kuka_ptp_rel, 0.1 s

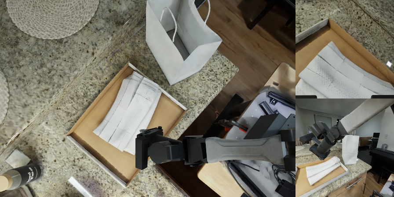R joints 43 118 83 -4 15 -12, 431 322 180, 73 31 -61, 59 -74 33, 16. Camera 422 309 1066, 8 -11 -99, -78 -63 0

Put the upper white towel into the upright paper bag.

PTP_REL {A1 0.41, A2 1.22, A3 1.24, A4 -1.06, A5 -0.41, A6 -3.31}
GRIP(17.6)
